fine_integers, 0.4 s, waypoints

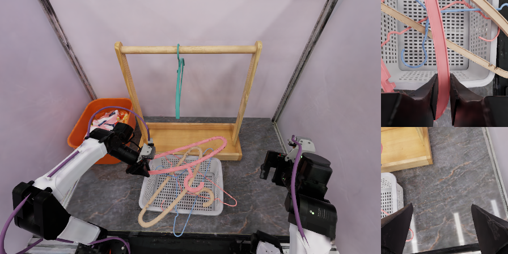R 208 -342 298, 86 -11 -49, -16 -98 -7, 85. L 239 134 189, -9 -72 -68, -99 4 9, 15. Camera -116 -66 849, 68 4 -73, 4 -100 -2
20803,-34172,29760,26841,-2745,15697,8520,23879,13372,18915,17125,-17051,6410,1501

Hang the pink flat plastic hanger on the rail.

20809,-34158,29758,26832,-2740,15702,8520,24083,13430,20219,17071,-17137,6633,0
